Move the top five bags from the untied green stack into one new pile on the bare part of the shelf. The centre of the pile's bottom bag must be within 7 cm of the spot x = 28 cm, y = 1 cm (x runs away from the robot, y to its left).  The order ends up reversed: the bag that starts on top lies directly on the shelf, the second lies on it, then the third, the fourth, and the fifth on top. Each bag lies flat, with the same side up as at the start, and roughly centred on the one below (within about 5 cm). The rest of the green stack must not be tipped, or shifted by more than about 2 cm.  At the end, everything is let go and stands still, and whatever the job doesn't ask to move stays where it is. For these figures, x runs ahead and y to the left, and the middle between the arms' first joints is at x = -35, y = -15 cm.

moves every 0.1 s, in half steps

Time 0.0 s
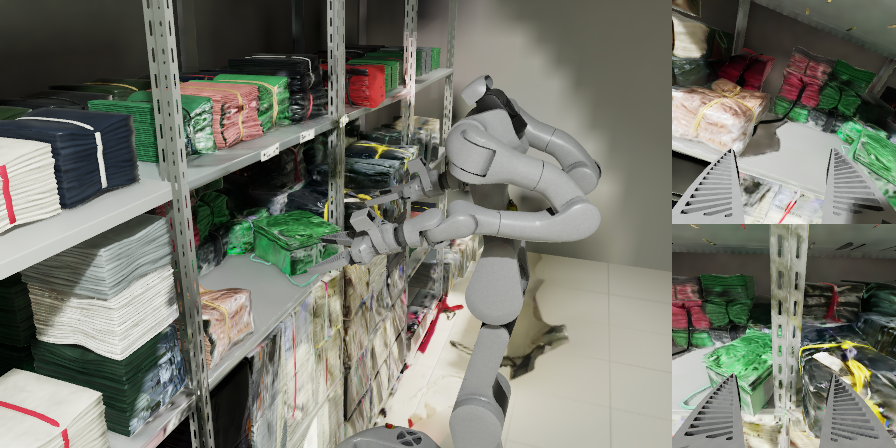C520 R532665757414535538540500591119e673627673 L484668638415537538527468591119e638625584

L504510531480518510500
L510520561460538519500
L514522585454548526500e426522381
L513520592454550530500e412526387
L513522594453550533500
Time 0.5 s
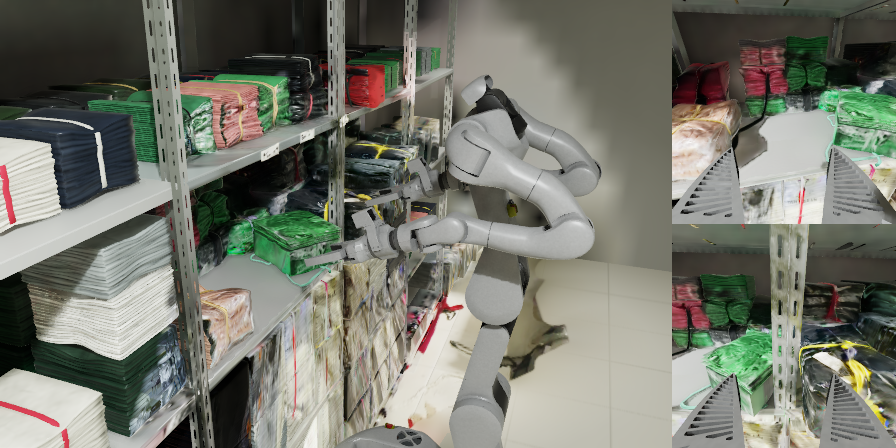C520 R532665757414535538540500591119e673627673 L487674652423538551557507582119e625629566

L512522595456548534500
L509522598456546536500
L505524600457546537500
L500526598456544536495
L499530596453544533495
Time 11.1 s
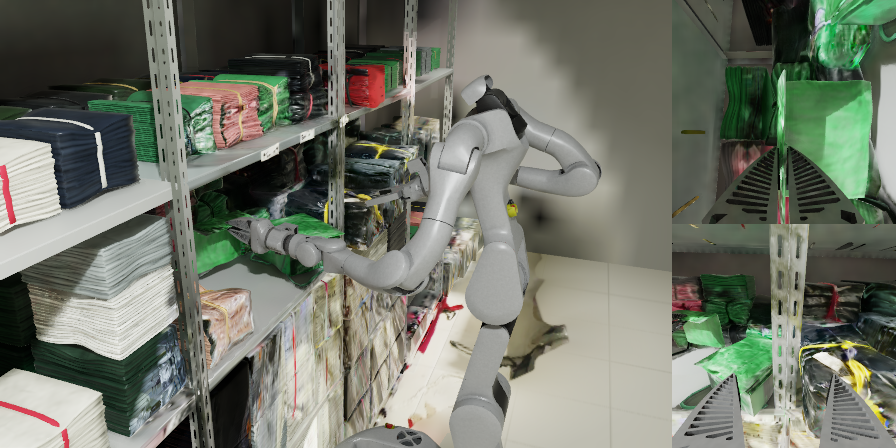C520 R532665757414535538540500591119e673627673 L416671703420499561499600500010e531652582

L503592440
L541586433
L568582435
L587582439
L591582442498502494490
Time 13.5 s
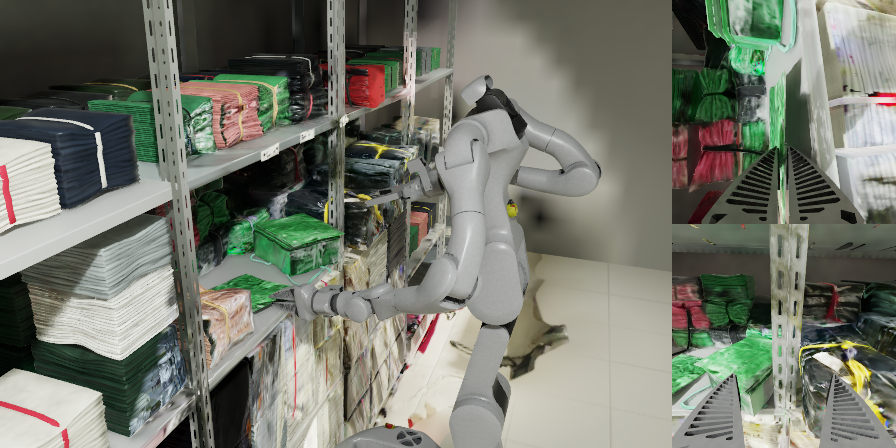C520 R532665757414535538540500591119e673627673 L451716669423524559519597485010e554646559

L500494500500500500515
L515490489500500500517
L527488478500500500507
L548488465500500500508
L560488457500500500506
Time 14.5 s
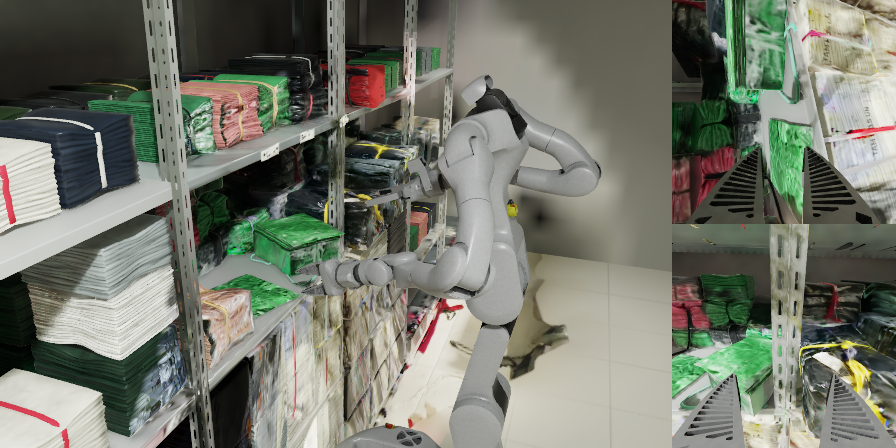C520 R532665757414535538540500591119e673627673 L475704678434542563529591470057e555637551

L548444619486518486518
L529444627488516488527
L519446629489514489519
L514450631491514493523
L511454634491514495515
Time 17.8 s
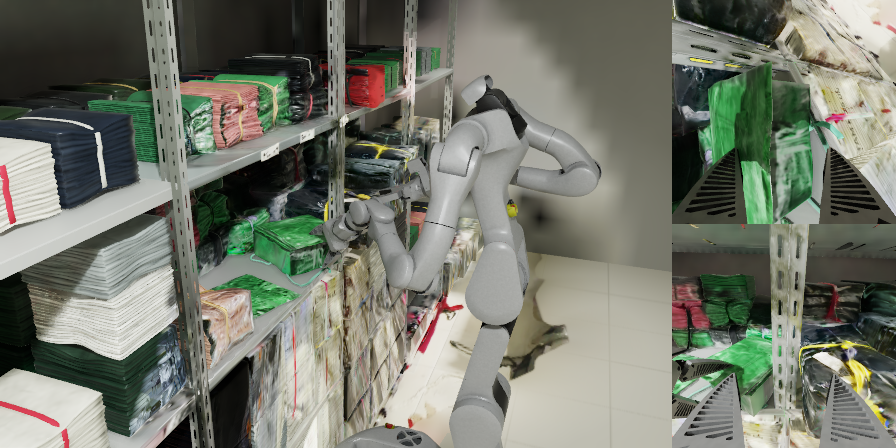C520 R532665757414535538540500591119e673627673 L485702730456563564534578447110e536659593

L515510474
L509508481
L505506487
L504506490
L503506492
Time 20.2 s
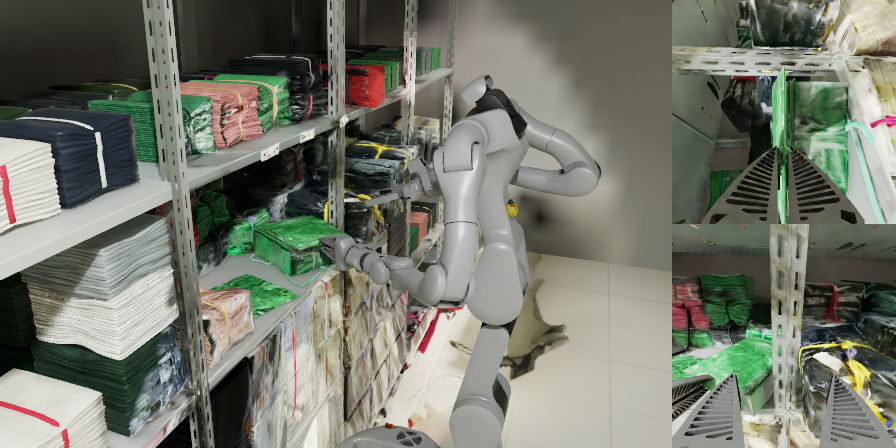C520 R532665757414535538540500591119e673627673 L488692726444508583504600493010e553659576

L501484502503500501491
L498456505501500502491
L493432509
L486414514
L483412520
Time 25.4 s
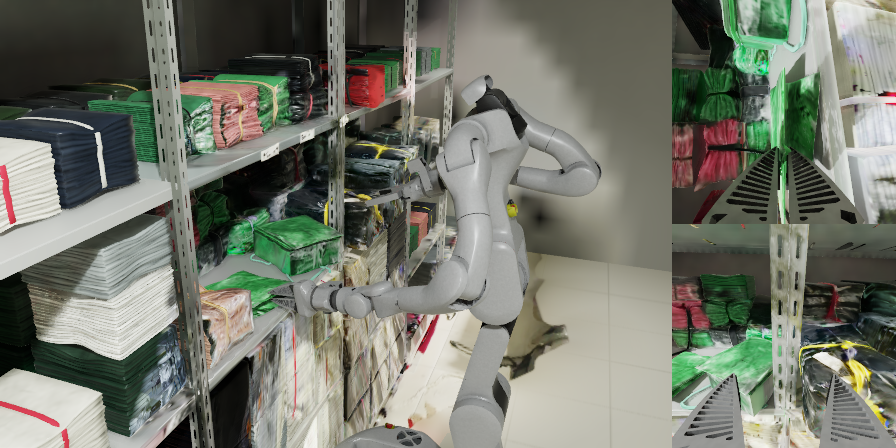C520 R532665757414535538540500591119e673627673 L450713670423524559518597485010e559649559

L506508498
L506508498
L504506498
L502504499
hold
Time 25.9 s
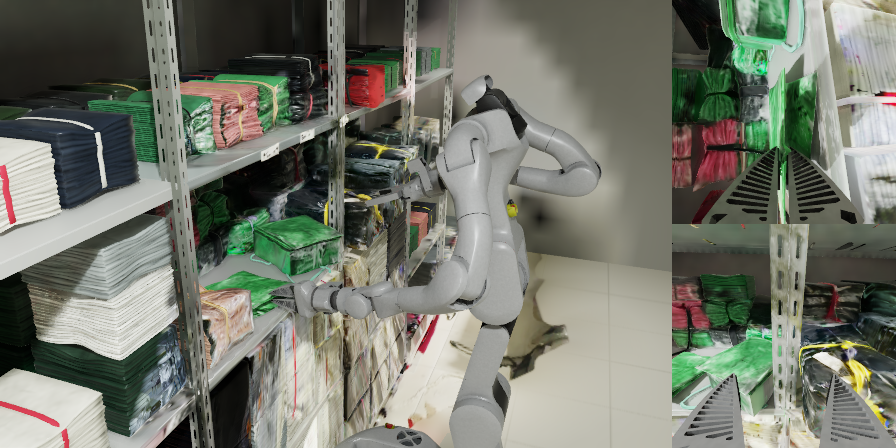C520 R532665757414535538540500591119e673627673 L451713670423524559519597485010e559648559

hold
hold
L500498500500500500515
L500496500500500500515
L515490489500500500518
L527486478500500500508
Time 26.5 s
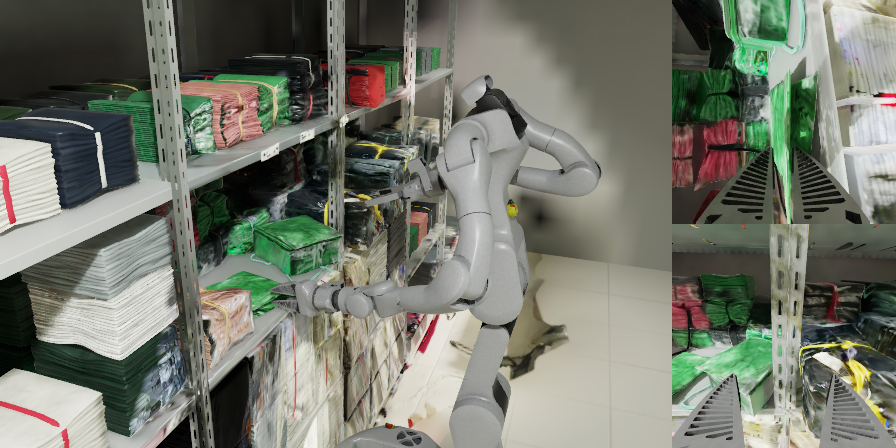C520 R532665757414535538540500591119e673627673 L453712668423524559519597485025e560647557

L545486464500500500508
L558486456500500500506
L569476499492508492515
L573464545486514486513
L569448582483516485521
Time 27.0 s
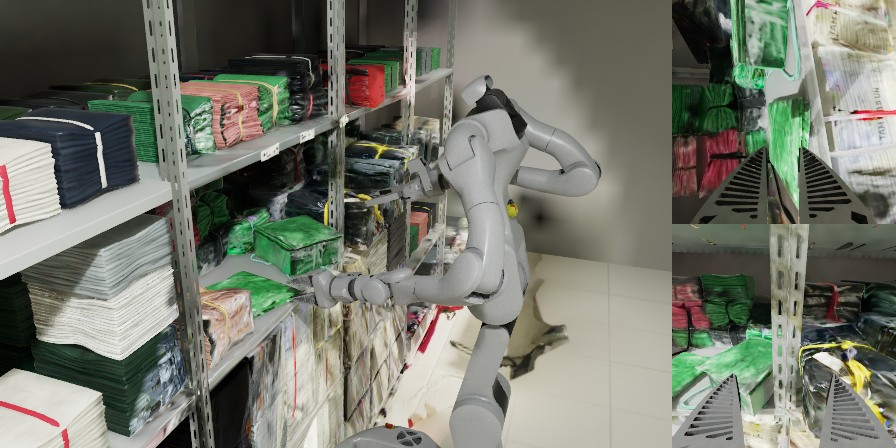C520 R532665757414535538540500591119e673627673 L468707669428534561525594477044e564641551

L563448593483516485516
L553448610486518486525
L537448619486518486518
L524450624486516488525
L512448627488514492518
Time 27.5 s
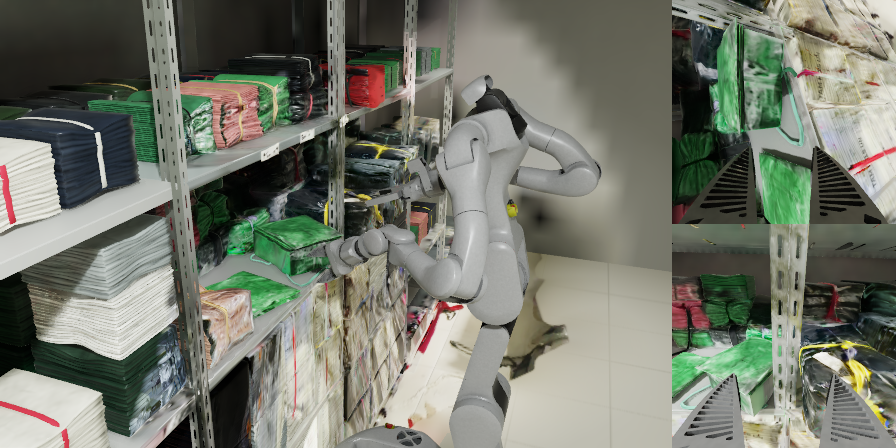C520 R532665757414535538540500591119e673627673 L483701696446555564535584458080e554648561

L503454627489512494521
L500458628491512495514
L497470616493512494514
L495478606494510496509
L491488588495506498508
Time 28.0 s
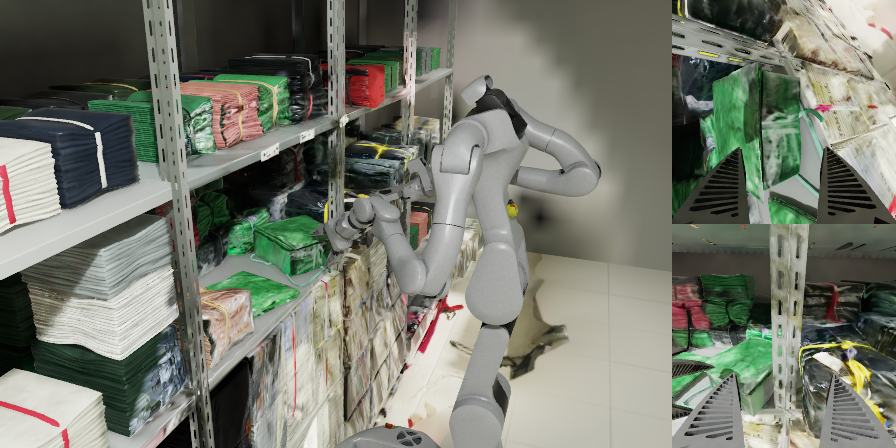C520 R532665757414535538540500591119e673627673 L486698722456565563537576447102e541659586

L492490573497506499505
L491490541
L494492518
L499496507
L500498504
hold
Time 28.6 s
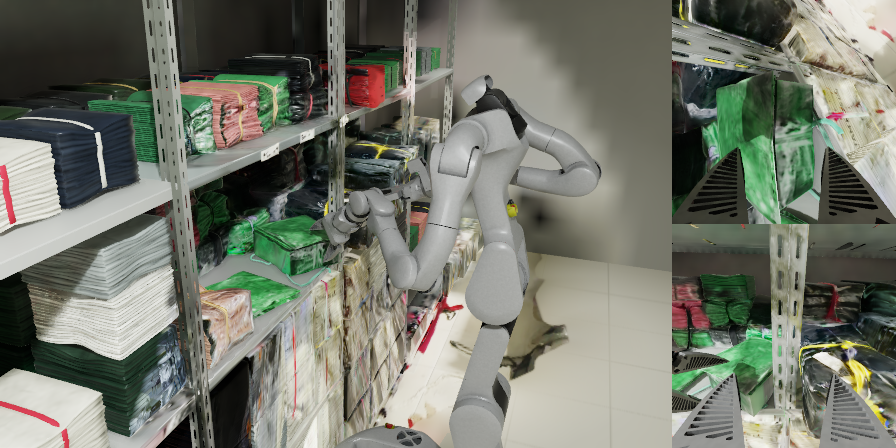C520 R532665757414535538540500591119e673627673 L485697729458565563537576446105e538660595

hold
hold
hold
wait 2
L487512525500496500500
L473524548500494500500
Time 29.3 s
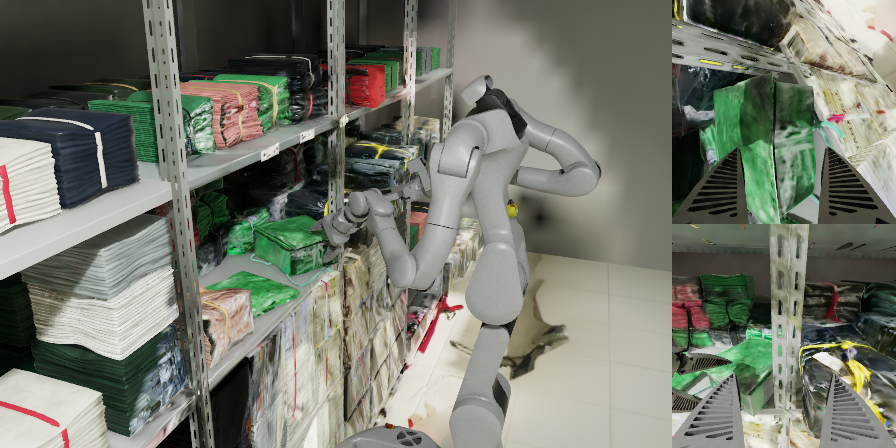C520 R532665757414535538540500591119e673627673 L485699732458566562537575445105e538660597

L470528543501494502500
L476528525
L487526510
L493522503
L500518494
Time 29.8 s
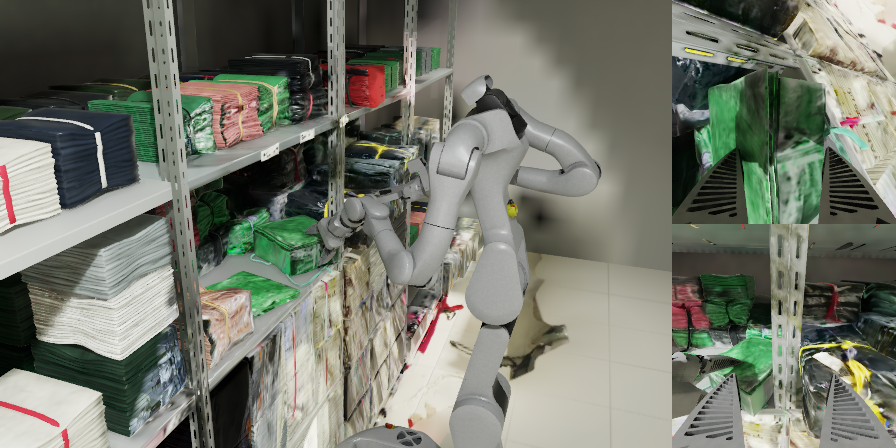C520 R532665757414535538540500591119e673627673 L481704738456564563536577447107e537661602

L504514490
L513512479
L517512469
L521512463
L522512460
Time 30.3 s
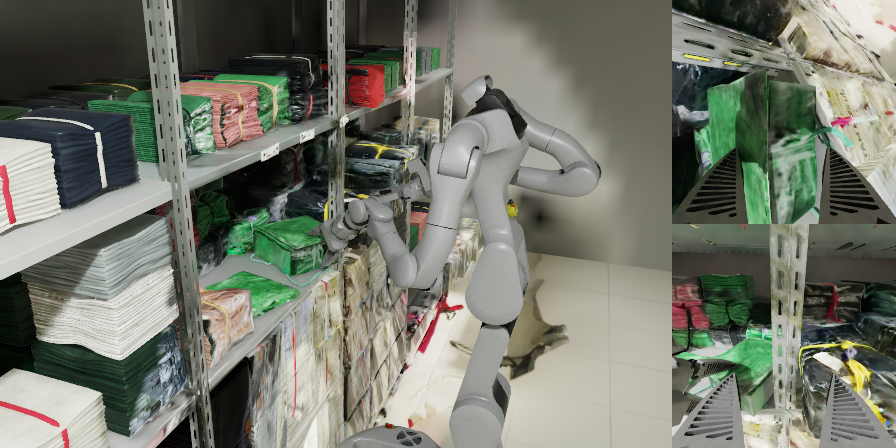C520 R532665757414535538540500591119e673627673 L484704734456564563536577447108e539661599

L521512461
L519512462
L514510470
L509506479
L505498485509498507500e514496466
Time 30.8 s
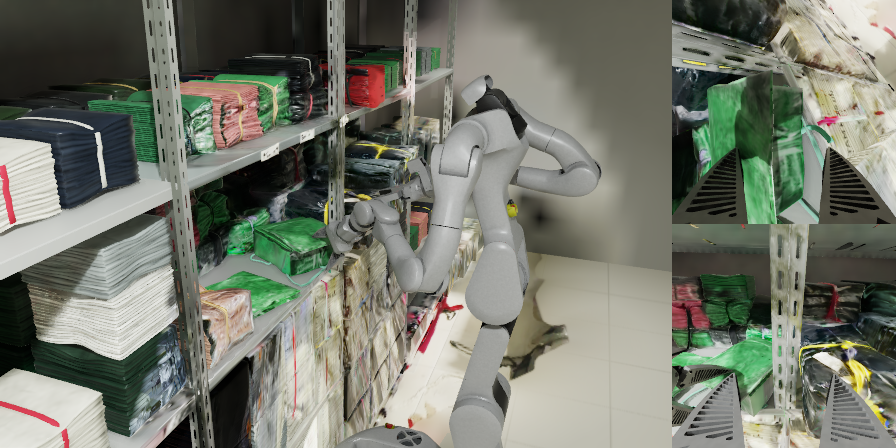C520 R532665757414535538540500591119e673627673 L487704730455563564535578448108e543662593

L501488487521498515500e531496444
L507490482533498521487
L513494475539498525487
L517504473537500526473
L513504479534500525480
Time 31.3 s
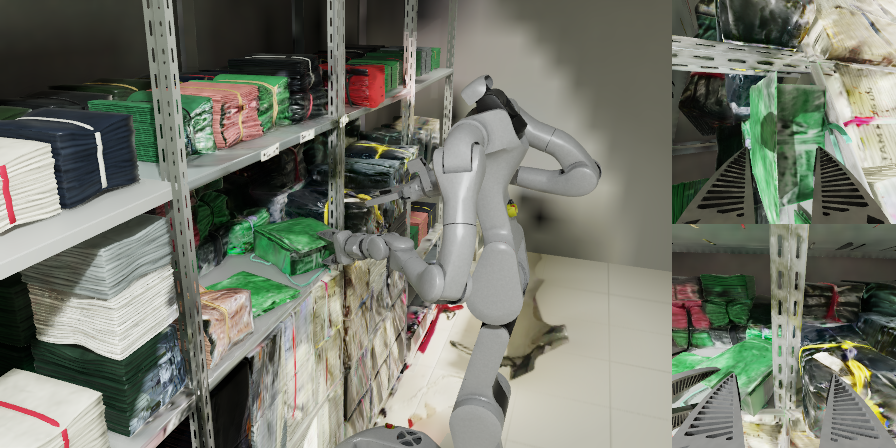C520 R532665757414535538540500591119e673627673 L488698728445528578516596476078e553660579

L505494491531500522465
L501490497528500521477
L501486502519500514464
L503490501509500505478
L501490502504500500465
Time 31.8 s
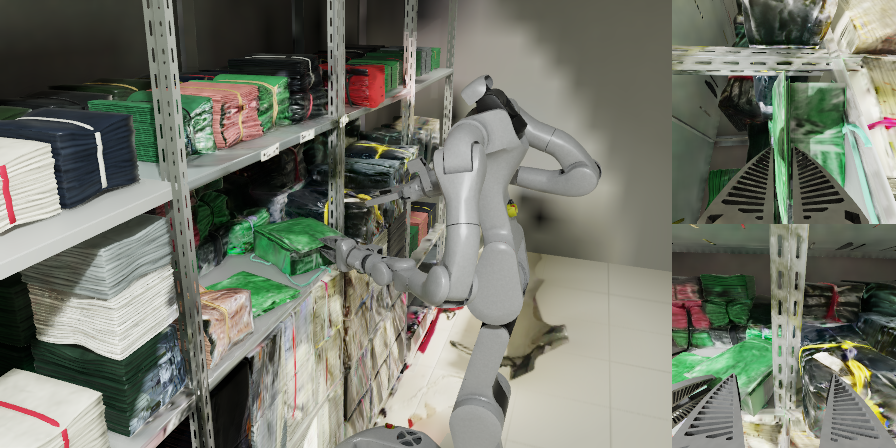C520 R532665757414535538540500591119e673627673 L488694727442507581504600494016e556661579

L501494502502500499478
L500492500500500500490
L500488500500500500490
L497458503501500502490
L493434505
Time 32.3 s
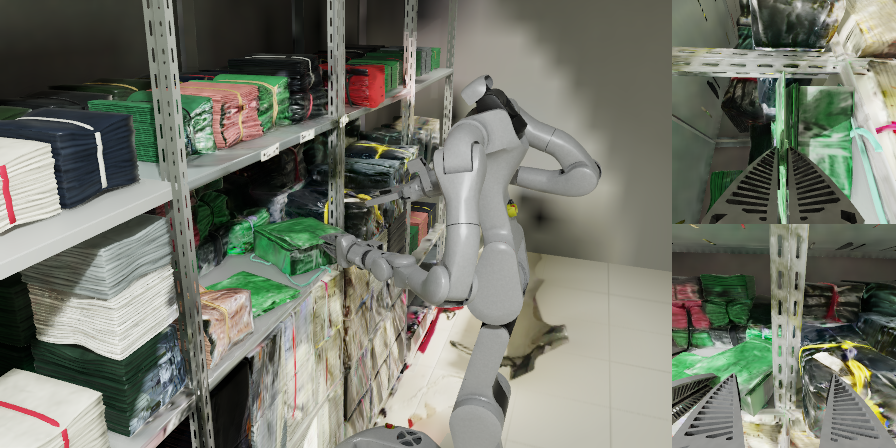C520 R532665757414535538540500591119e673627673 L488691728443508582505600494010e556661579

L485418511
L480416515
L482442510
L487470501
L491490495
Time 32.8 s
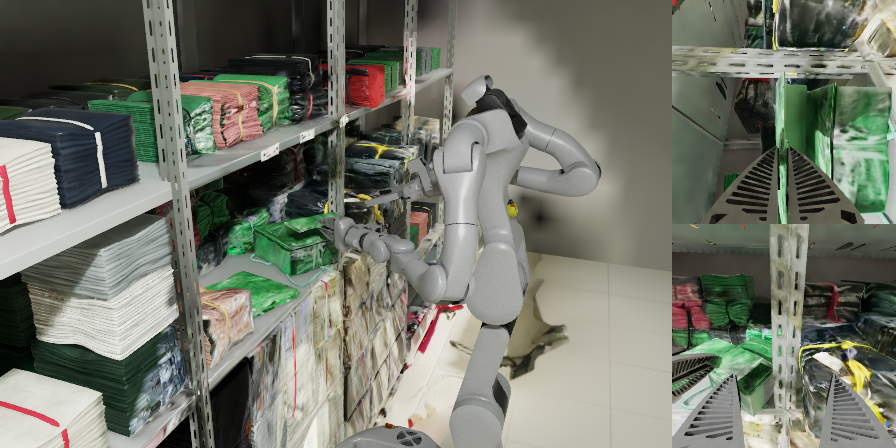C520 R532665757414535538540500591119e673627673 L487679731443508582504600494010e554660579

L491492495
L491492495
L494494496
L497496497
hold
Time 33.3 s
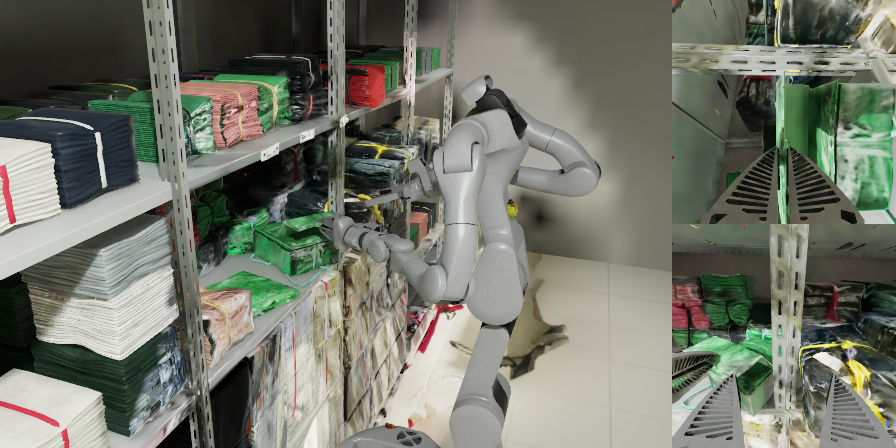C520 R532665757414535538540500591119e673627673 L486678731443507582504600494010e553660579

hold
hold
L484476513
L470450526502498499490
L452426531503496501490
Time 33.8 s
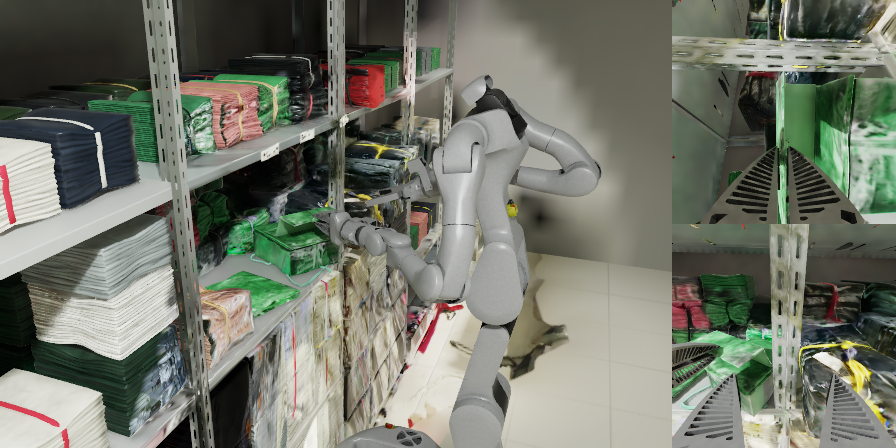C520 R532665757414535538540500591119e673627673 L483674733442508581504600494010e552661581

L443420530503494501490
L422418515503494503490
L408416502503492503490
L397434476503490501490
L393448456503490501490
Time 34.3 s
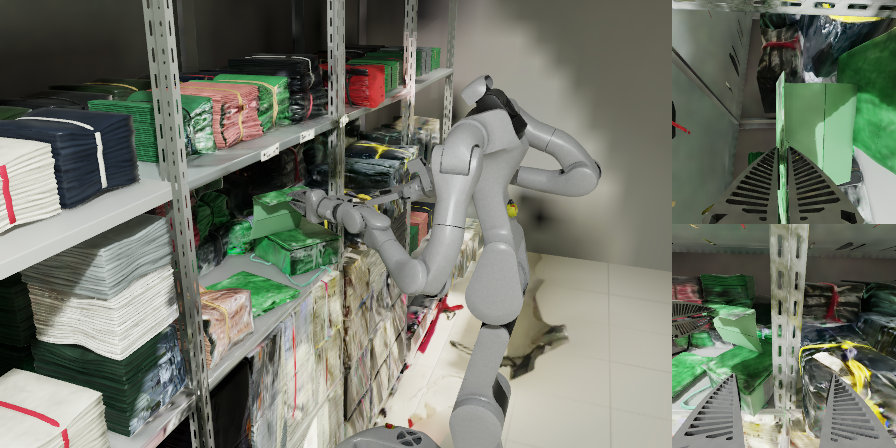C520 R532665757414535538540500591119e673627673 L459655731435505576503600496010e542659587

L390474440501488502490
L395492436501488502490
L393514432500488500490
L391528431501488502490
L396550439501488502490
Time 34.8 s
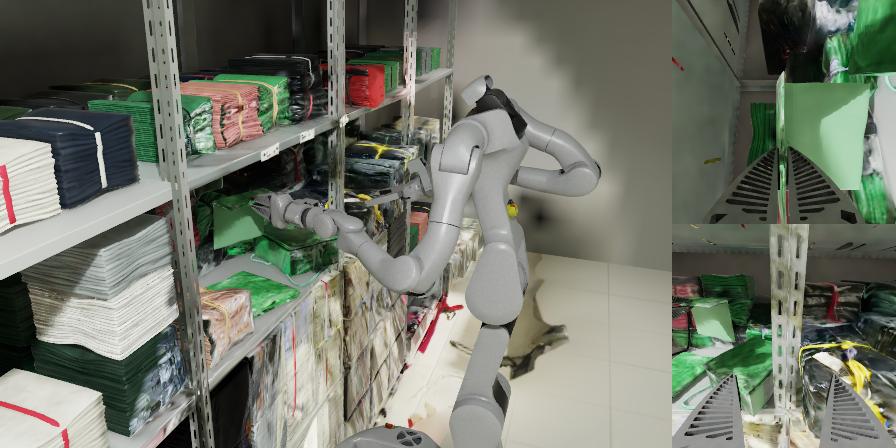C520 R532665757414535538540500591119e673627673 L430655713426502567502600498010e536655582

L403566445501486502490
L423578450501488502490
L438584450503490503490
L479586444
L510582435
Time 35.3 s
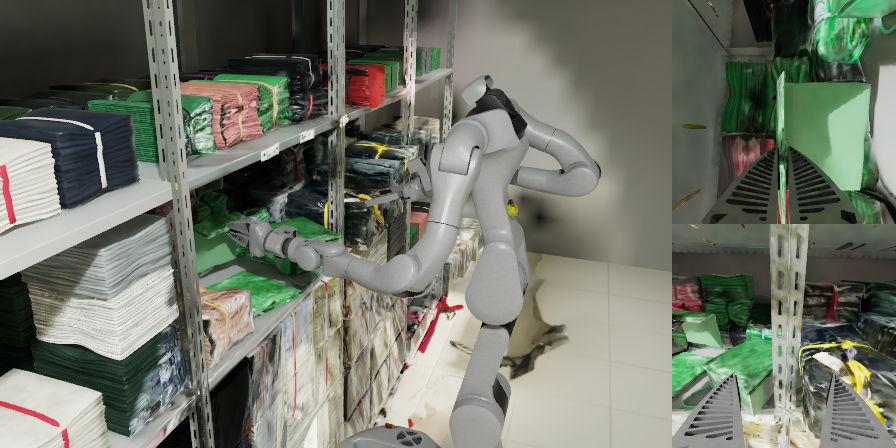C520 R532665757414535538540500591119e673627673 L415671699420498560498600501010e536655582

L549582436
L572582439
L588580446498504494490
L588580446498504494490
L587578444498502494490e564498460
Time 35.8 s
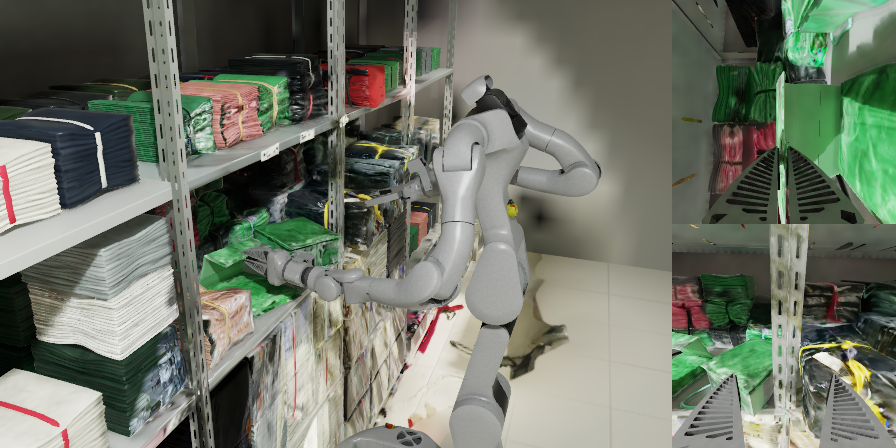C520 R532665757414535538540500591119e673627673 L431688683420500560499600499010e548654570

L585578445497502493490e563496463
L585574449495502487490
L583570450490502482490
L565570460487502479490
L551574466484500478490
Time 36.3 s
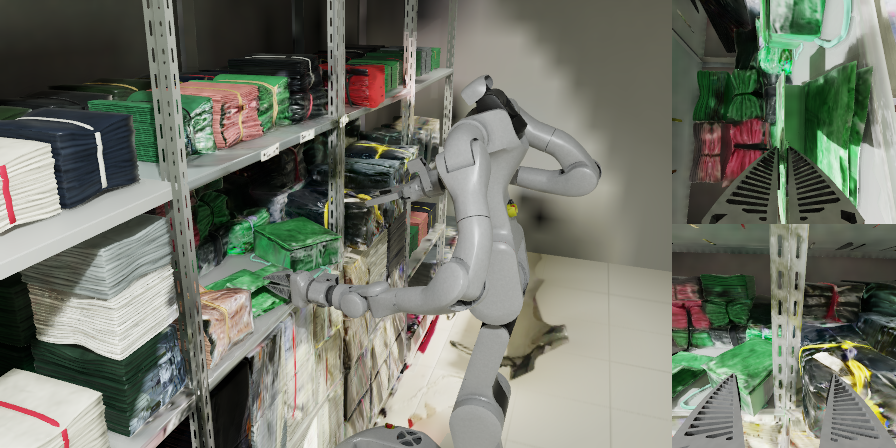C520 R532665757414535538540500591119e673627673 L448703672422513561510599492010e560650561

L532562478485500480490
L521552487489500483490
L510530494494500490490
L506514498
L504506498
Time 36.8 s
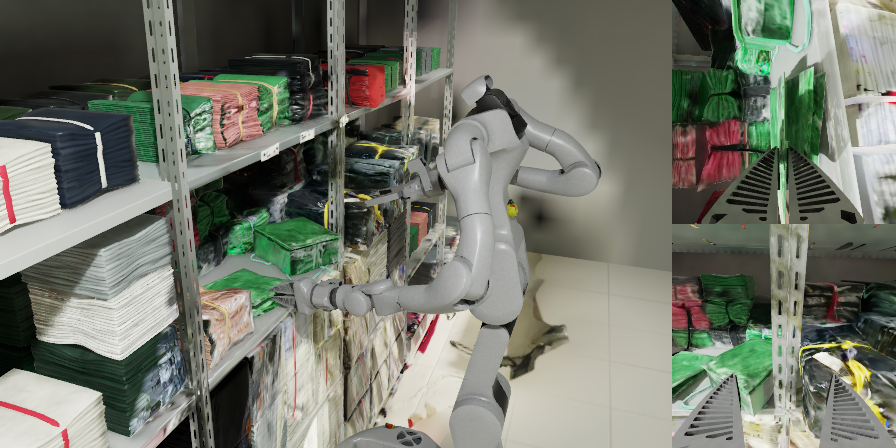C520 R532665757414535538540500591119e673627673 L451711670423524559518597485010e561649559

L504506498
L504506498
L504506498
L504504498
hold
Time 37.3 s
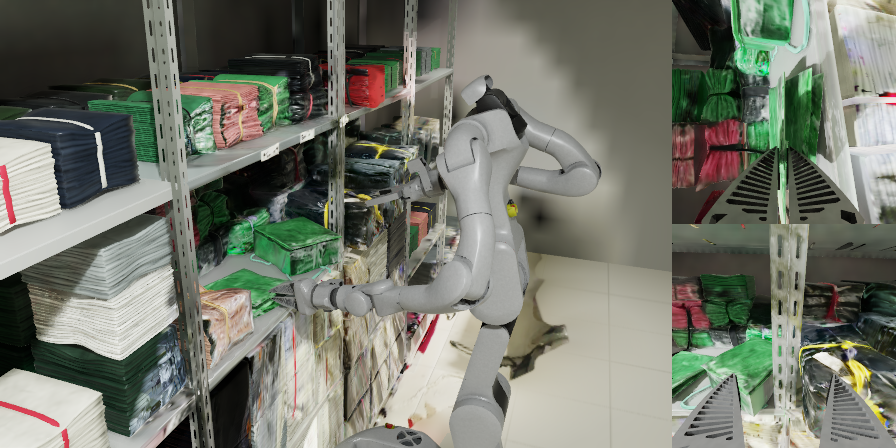C520 R532665757414535538540500591119e673627673 L451711670423524559519597485010e561648559

hold
hold
L500498500500500500515
L500494500500500500515
L513490490500500500518
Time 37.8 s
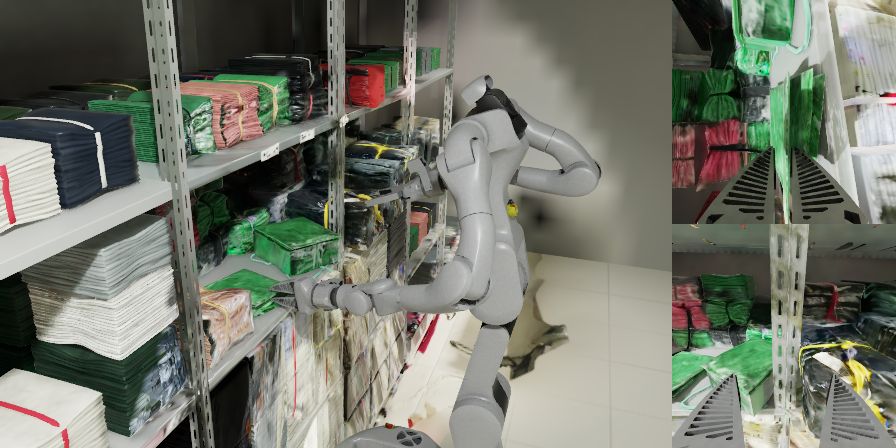C520 R532665757414535538540500591119e673627673 L451710669423524559519597485022e561648558

L527490478500500500507
L548490465500500500508
L560488457500500500506
L572482500492506490516
L578476547484512483513
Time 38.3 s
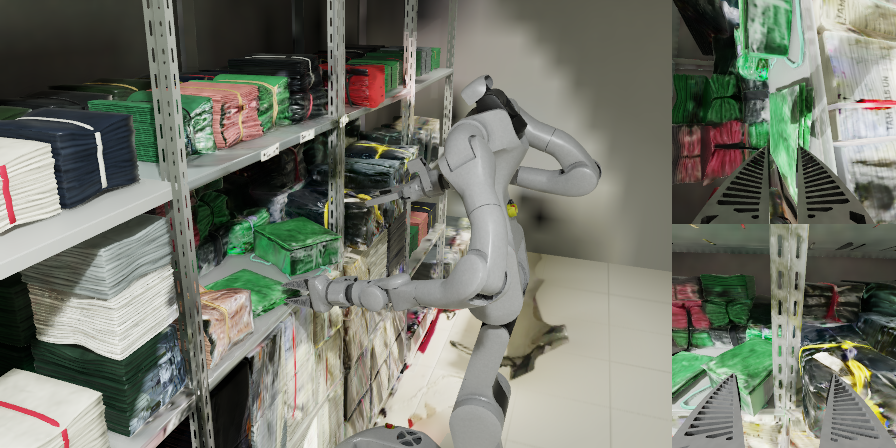C520 R532665757414535538540500591119e673627673 L464707666426530560523596481038e567642552

L575460586482516484521
L571460598480516483516
L555456611482516484523
L539452620485516485516
L524456624486514486521
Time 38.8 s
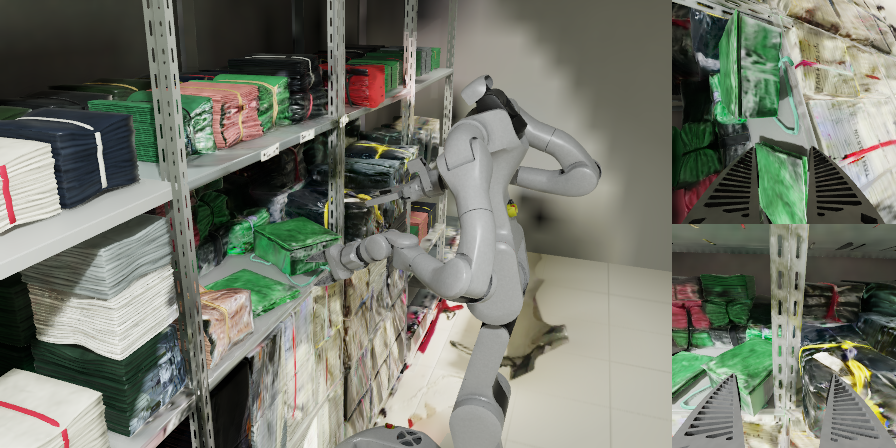C520 R532665757414535538540500591119e673627673 L482702691443554562536584460070e559647559

L514454626486512488514
L506458628488512492518
L502464629491512493512
L499476617491510493514
L495482608491508495509
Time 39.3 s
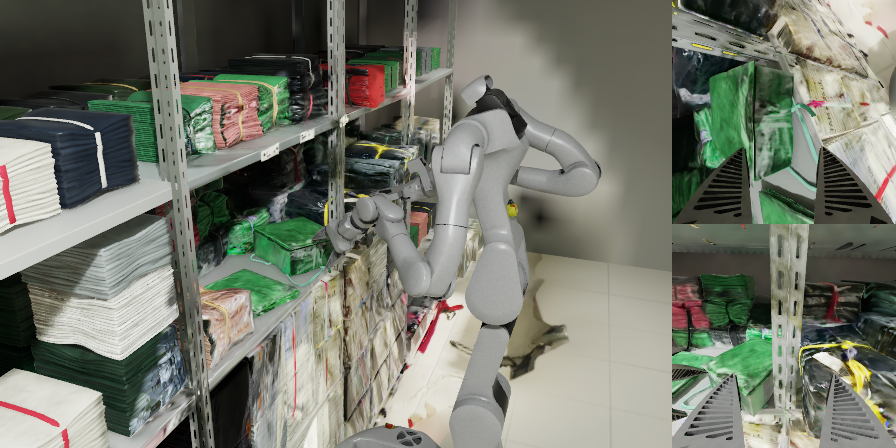C520 R532665757414535538540500591119e673627673 L487699718455567559540574446094e544660586

L491488588495506498508
L492490573497506497505
L493494540
L497492519
L500498506
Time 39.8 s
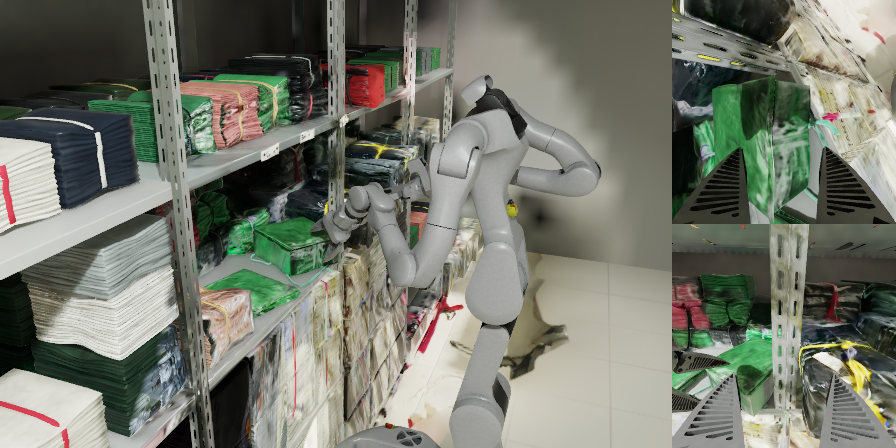C520 R532665757414535538540500591119e673627673 L486698729458569559541572444099e538661599

L502500506
L502500506
L502500506
hold
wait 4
L480512524
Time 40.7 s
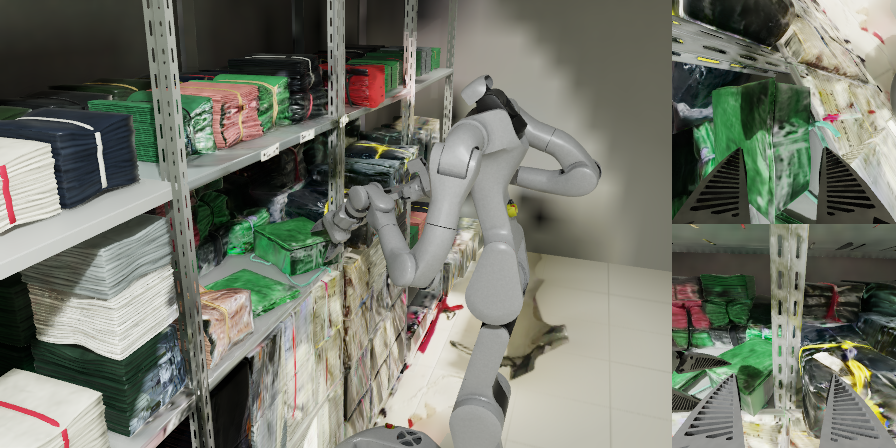C520 R532665757414535538540500591119e673627673 L486699730458569559540572443099e538661600

L462524549
L465528547
L477530533
L489528515
L496524506
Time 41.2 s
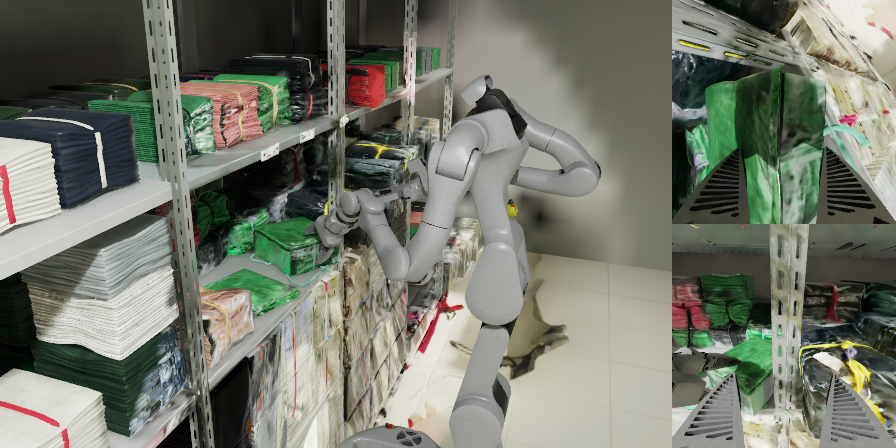C520 R532665757414535538540500591119e673627673 L479705739458569559539573444100e535660606

L505520496
L511516489
L519514477
L525512468
L528514458e510500461
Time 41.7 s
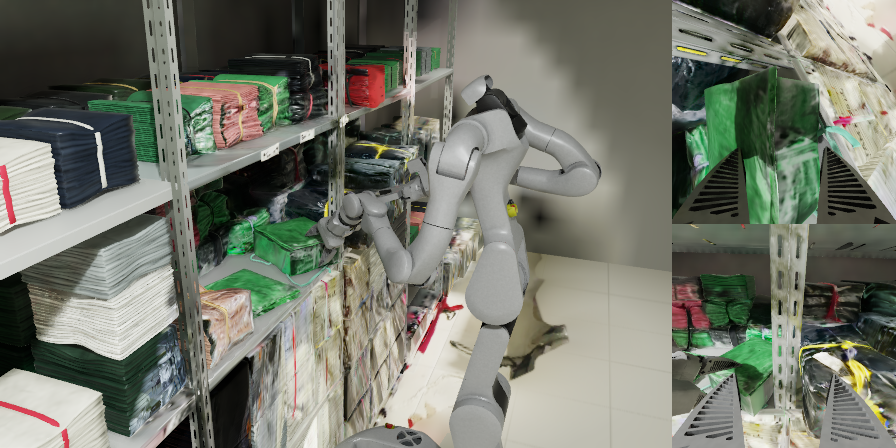C520 R532665757414535538540500591119e673627673 L482705736458568560538573444102e537661603

L528514453e509500459
L525514457
L527514461
L520510470
L511506476
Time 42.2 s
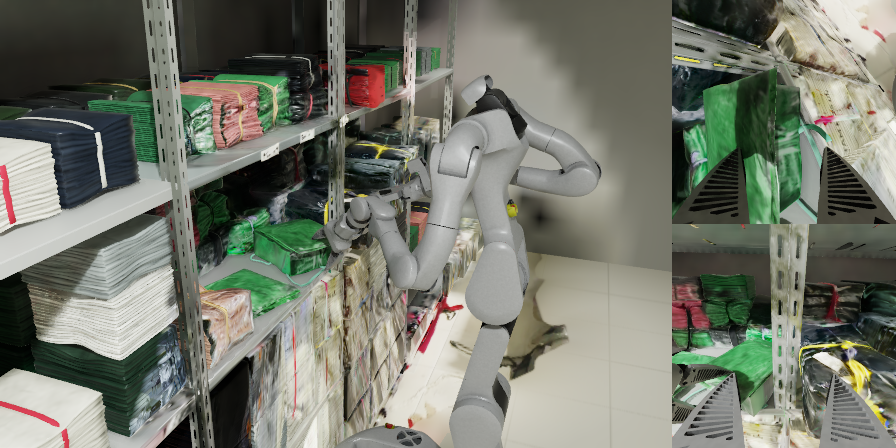C520 R532665757414535538540500591119e673627673 L487705729458568560538573444102e540661595

L504498483512498508500
L502490488525498518500
L506494482534498525487
L509498479539498527487
L512504478539498527473
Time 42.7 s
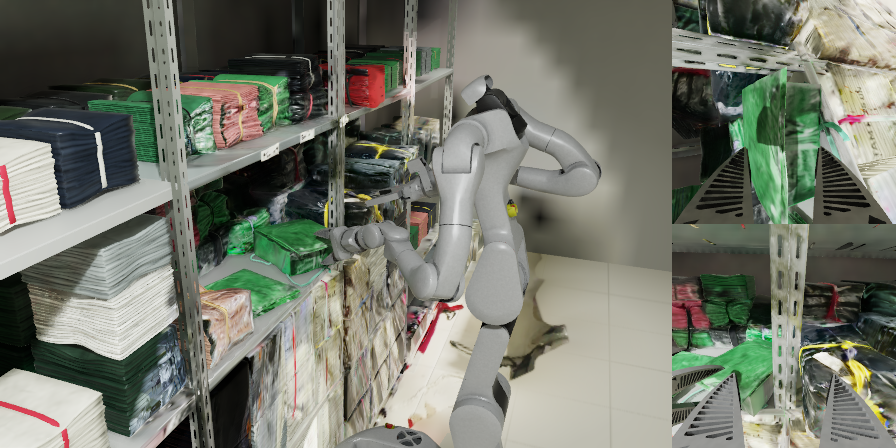C520 R532665757414535538540500591119e673627673 L487699729447539575522592468083e550661583

L513506484539500527480
L505502491534500525471
L500502496530498520483
L501494502520498511466
L503492501509500505477
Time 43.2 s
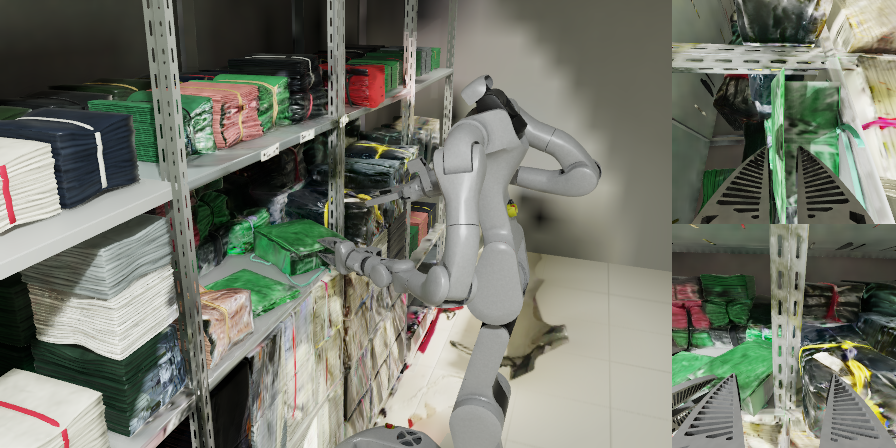C520 R532665757414535538540500591119e673627673 L487697728442508581504600493028e556662581

L501490502503500503465
L500496500501500502479
L500494500500500500490
L500490500500500500490
L497460503500500500490
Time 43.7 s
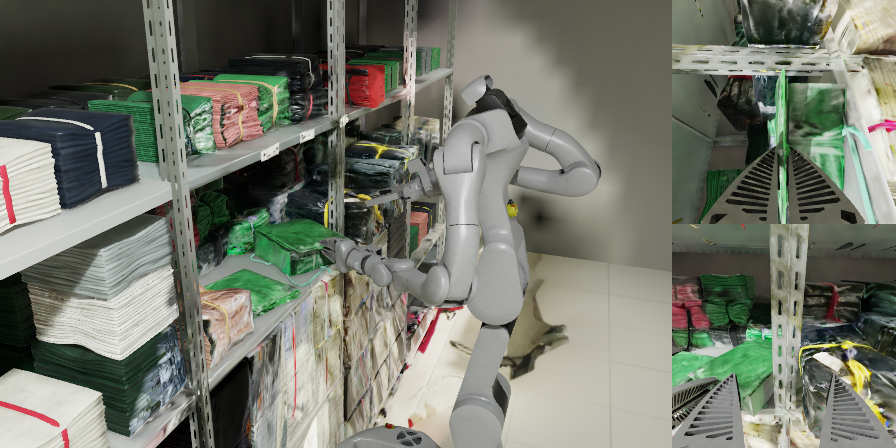C520 R532665757414535538540500591119e673627673 L487695729442508581504600494010e556662581

L493434505
L485418511
L479418513
L482444508
L487472499
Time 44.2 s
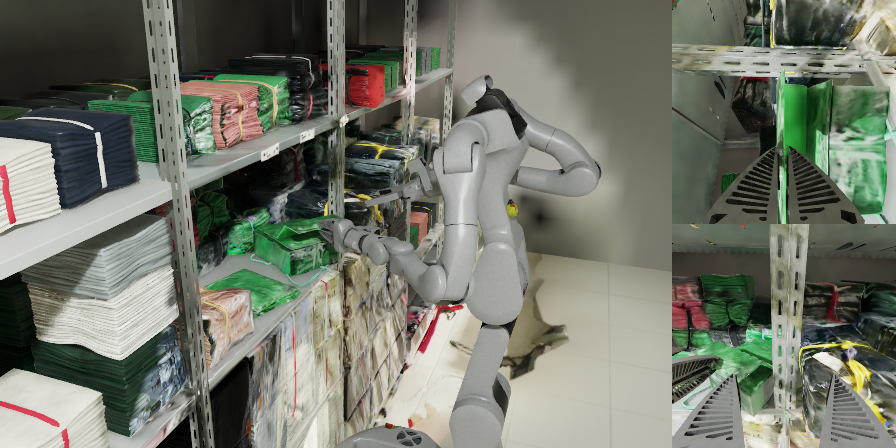C520 R532665757414535538540500591119e673627673 L486681732443508582505600494010e554661580

L491492495
L491494495
L494496496
L497498497
hold
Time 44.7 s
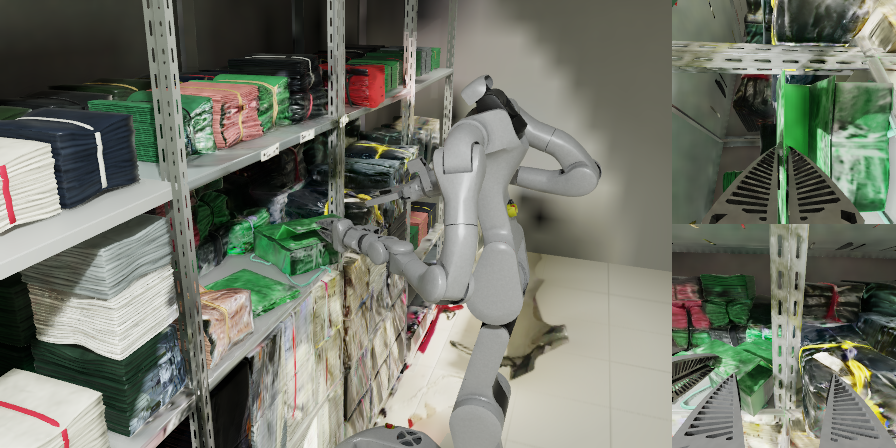C520 R532665757414535538540500591119e673627673 L485680731442507581504600494010e553661580

hold
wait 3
L485474511
L471450523501498502490
L453426528
L447420529504496500490
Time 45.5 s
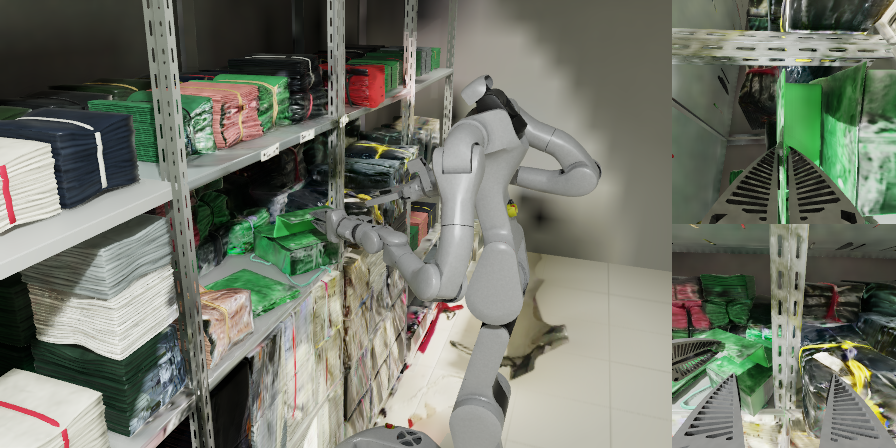C520 R532665757414535538540500591119e673627673 L478671735441507580503600494010e550661583

L426418514504494500490
L411420500504492500490
L395436472503490503490
L395454455503490501490
L393478441501488502490
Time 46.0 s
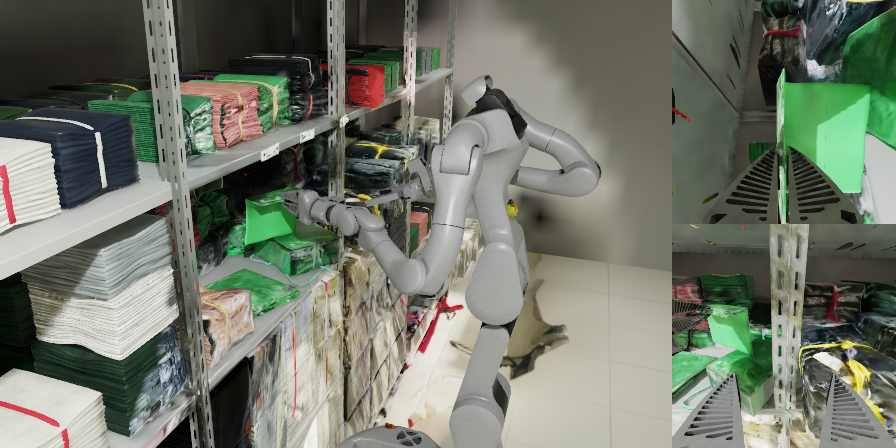C520 R532665757414535538540500591119e673627673 L456656729434504575503600497010e541659586

L396494437500488500490
L392512435500488500490
L390520433501488502490
L394538438502486504490
L398546443502484504490
